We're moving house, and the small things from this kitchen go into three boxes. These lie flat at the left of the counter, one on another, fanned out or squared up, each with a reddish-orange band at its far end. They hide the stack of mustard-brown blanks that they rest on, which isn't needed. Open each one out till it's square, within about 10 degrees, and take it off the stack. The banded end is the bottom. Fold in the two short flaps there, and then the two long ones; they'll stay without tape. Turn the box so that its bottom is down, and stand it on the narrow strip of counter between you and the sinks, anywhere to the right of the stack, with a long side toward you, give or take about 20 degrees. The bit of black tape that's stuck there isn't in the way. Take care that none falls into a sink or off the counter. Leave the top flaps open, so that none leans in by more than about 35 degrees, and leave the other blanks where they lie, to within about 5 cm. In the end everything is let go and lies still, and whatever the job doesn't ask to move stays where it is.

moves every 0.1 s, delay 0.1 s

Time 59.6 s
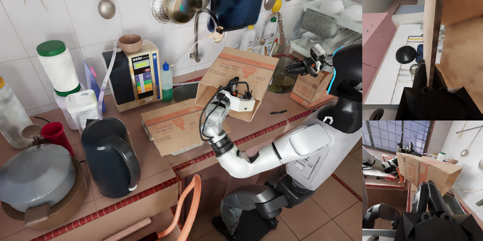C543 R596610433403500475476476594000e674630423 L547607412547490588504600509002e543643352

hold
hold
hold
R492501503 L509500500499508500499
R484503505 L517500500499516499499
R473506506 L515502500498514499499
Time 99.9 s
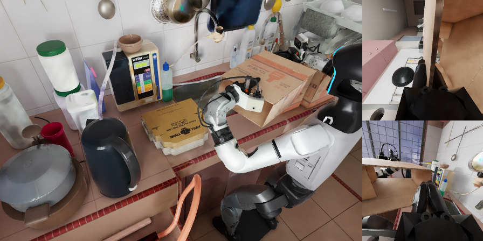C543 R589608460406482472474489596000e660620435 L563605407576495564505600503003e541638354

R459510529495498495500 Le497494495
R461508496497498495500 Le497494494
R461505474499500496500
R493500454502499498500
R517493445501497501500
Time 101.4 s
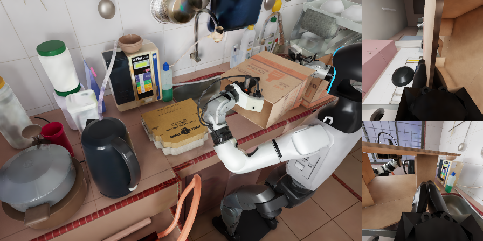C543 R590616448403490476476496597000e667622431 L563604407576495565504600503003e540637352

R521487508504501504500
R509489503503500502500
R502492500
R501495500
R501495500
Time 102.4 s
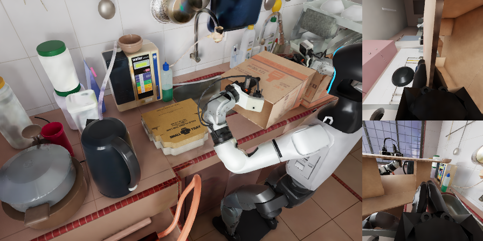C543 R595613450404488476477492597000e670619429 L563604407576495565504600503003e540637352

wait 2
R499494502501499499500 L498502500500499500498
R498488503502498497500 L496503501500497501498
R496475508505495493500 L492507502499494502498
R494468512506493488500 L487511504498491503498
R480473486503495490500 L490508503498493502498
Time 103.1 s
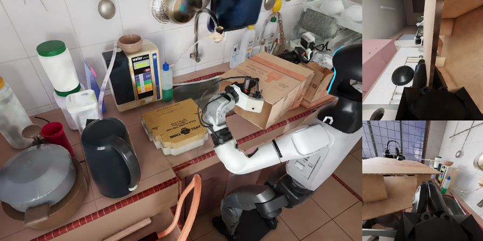C543 R594601451406494468469483594000e668616431 L562606408574497568502600502003e540637352

R468488458497499491500 L494504501499496502498
R474522457496499494500 L496501501
R486541474 L497501501
R492548490 L497501501
R489541488502500502500 L497500501
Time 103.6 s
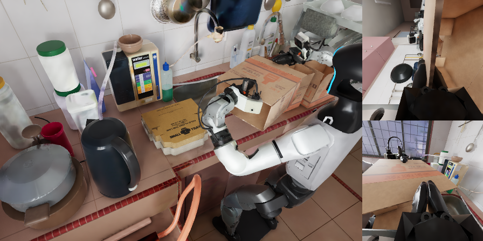C543 R586609441405501468468490594000e666616432 L561607408572499570500600501003e540637351

R485528483 L498501501
R483521482e493520503
R488511487e494514503
R493507493
R510503507
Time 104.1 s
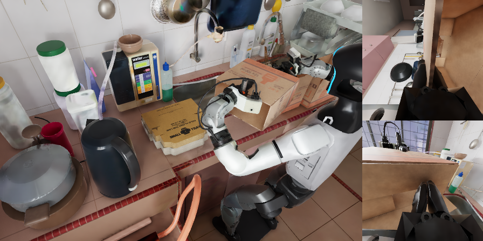C543 R580617437405500470470488595000e666622432 L560607408571500571500600500003e540637351

R523503519
R532500531
R534496535
R541502537508499492500 L499480501508500492498
R548509539516499482500 L498460502516500484498
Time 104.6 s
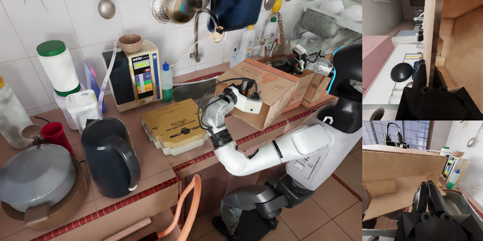C543 R591618446406502467467488594000e668620430 L560607408571498570501600502003e540638351

R514519508513500483500 L497465502514500486498
R476530474505501490500 L497483502506499494498
R466503462500498496500 L498497501
R477470472 L498499502
R485458483 L498499501
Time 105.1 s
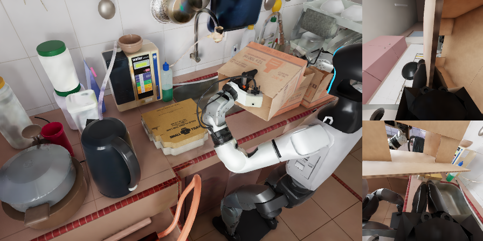C543 R591618444408521468464479591000e668616430 L560597408570479568515598515003e541639354

R484464482 L499500501
R482480481497501499500 L499501501
R482491482
R488502488497500499500
R493503494
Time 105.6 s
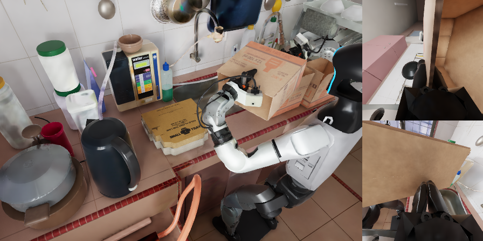C543 R584607437407520470466480592000e665611432 L559597409569479569515598515003e541639354

R508500508
R520497519
R522496523
R518495521
R509498510
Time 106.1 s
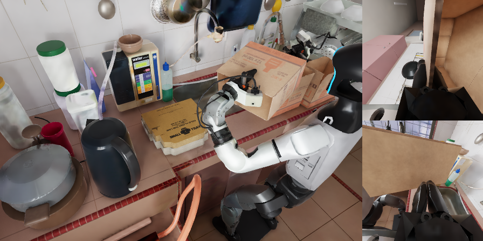C543 R590606442408520467464482591000e666610431 L559597409569479569514598515003e541639354

R504500506
R501501502
R500501502
R500501502
R500502502
hold
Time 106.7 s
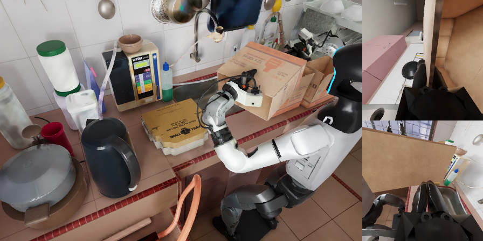C543 R591606443407520468464481591000e666610431 L559597409569479569514598515003e541639354

hold
hold
hold
R504501503500501499500 L500504504496495502498
R508502506501502499500 L499507508492490504498
R516502512502504499500 L499514515484482508498
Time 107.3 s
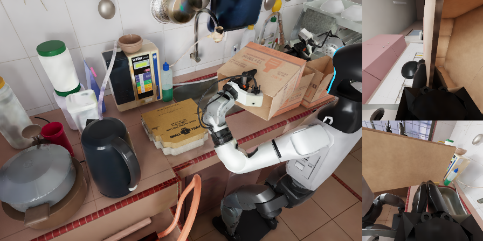C543 R592607445407521469465482592000e667610430 L559599410567484573512599511003e540637352

R522501515503505500500 L499516519479476511498
R525500517503506501500 L498520521476473512498
R525498517503505502500 L497520522476472512498
R524496516504505502514 L497523523475472510498
R523495516504505502506 L497525523475471510498
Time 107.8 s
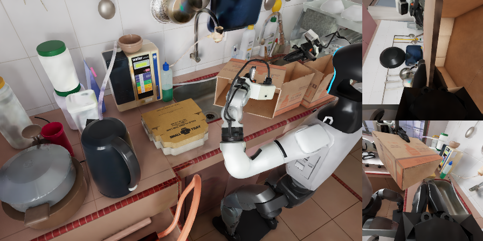C543 R601609451406524477472481594001e671607427 L560606418540518590496598482003e538629346

R521496514504505501509 L497531525474471507498
R519495513503504502505 L495539527472471504498
R517495511503504502521 L495549530471472501498
R514495510502504502517 L495556531470472499498
R512495508502504501528 L495558530471472498498
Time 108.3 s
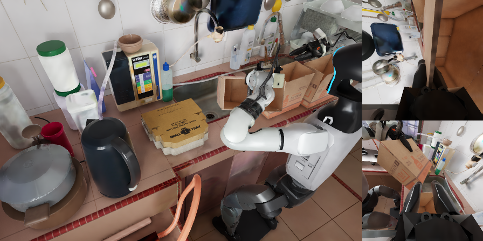C543 R611610458404525485479477595027e672604424 L566621431504558581500581442003e538614363

R511495508502503501519 L493555531473471498498
R509496506501503501529 L497545522473471497498
R507497505501502501520 L503535513473472496498
R504497502500501501522 L505523503475475494498
R502496502501501501512 L506518498477478492498
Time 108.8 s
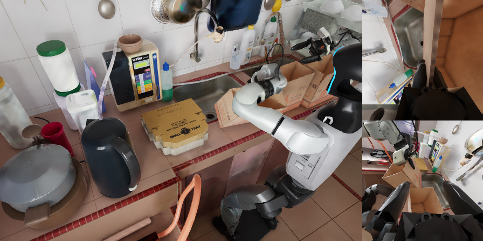C543 R614609460404525489483476595069e672603423 L570641440484587547527550417003e550609386

R500497501500500501507 L500513501484485493498
R500498500 L496511507490492495498
L493506509495497497498e505494502
L495505508497499498498e504493501
R499496500 L496503504
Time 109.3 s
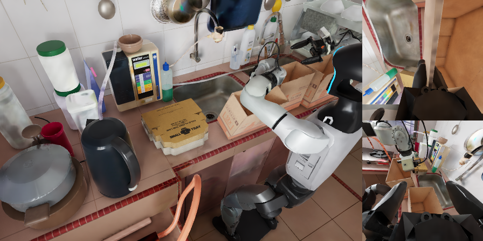C543 R615609460404524489483476596076e672603423 L570646442485594530540533414003e556607392

R500498500 L498502502
L498501501
R501502501
hold
hold
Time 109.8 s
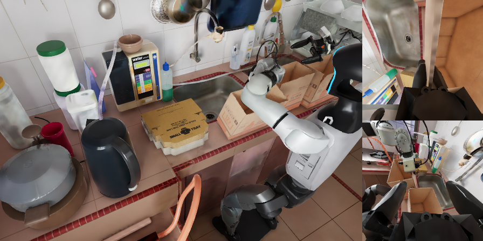C543 R615608460403524489483475595076e672603423 L569646442485594530540533414003e556606392

hold
hold
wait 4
L498501503500499499514
L497501504500498500507
L496500508501498500521
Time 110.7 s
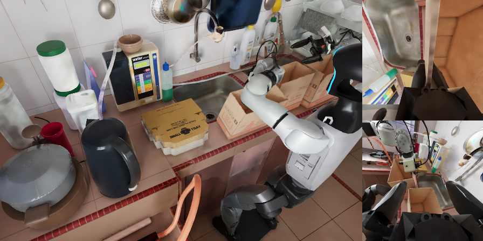C543 R615609460404524489483475595076e672603423 L569647443485594530540533415011e556606392

L495499510502499500515
L494498513503499500528
L492497515504499501520
L492496515505499502530
L491495515505499502520
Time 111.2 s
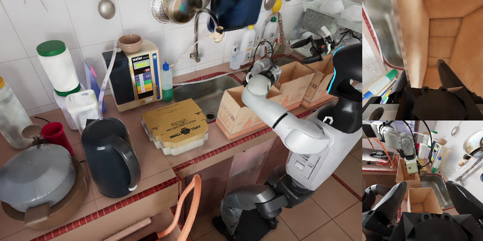C543 R615609460403524489483475595076e672603423 L567649446485594531540534415051e557608393

L491491515508499504524
L491486515510499505515
L491473514518499509510
L492461514524499511500
L491459518527499512500
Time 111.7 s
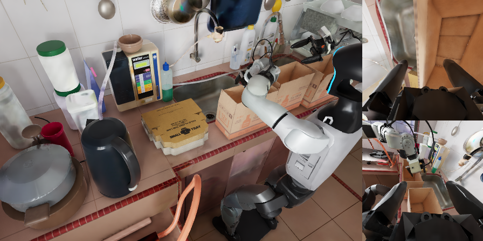C543 R615609460403524489483475595076e672603423 L564645451479588542538548421075e557608393

L490461523526499512500
L490460522525499512500
L490457518524499511500
L489452507523500510500
L485447497523499510500
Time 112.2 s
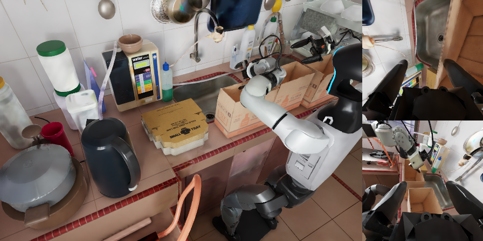C543 R615609460403524489483475595076e672603423 L561630458465563570526578443076e553607389

L470458483517500507500
L458471473511501504500
L447482467507502502500
L450487467505505501500
L463488475504506501500
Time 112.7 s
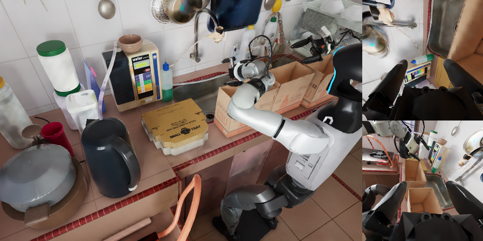C543 R615609460403524489483475595076e672603423 L539622445460551576524586455076e542607375

L476487484504505501500
L493487496503504501500
L497489499503502500500
L499491502
L498491501
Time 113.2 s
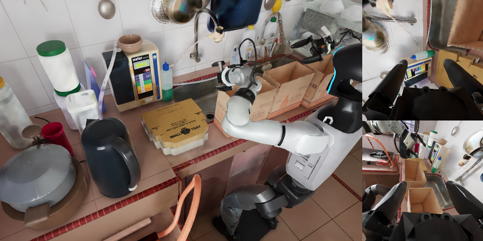C543 R615609460403524489483475595076e672603423 L534621440465550579521586454076e538609364

L497491501
L496491500503499501500
L496493500
L498494500
L499497501
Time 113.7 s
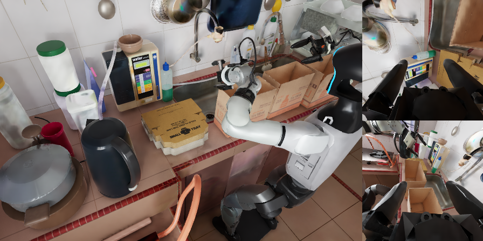C543 R615609460403524489483475595076e672603423 L533619441464549580521587456076e537609364

hold
hold
hold
hold
hold
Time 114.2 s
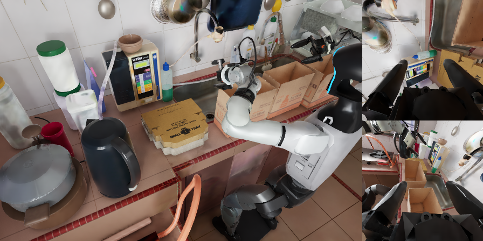C543 R615609460403524489483475595076e672603423 L533619441464548580521588456076e537609364

hold
hold
hold
hold
hold
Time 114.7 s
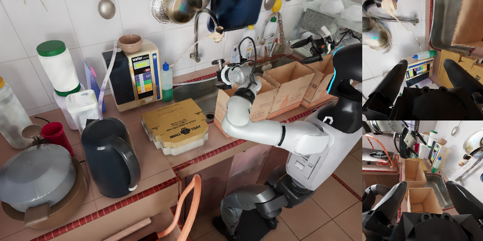C543 R615609460403524489483475595076e672603423 L533619441464548580521588456076e538609364

hold
hold
hold
hold
hold
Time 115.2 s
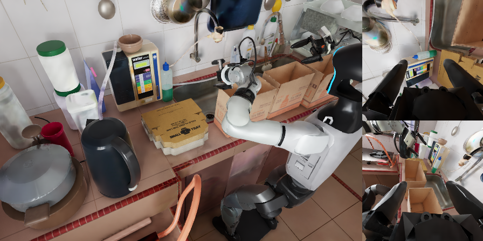C543 R615609460403524489483475595076e672603423 L533619441464548580521588456076e538609364

done
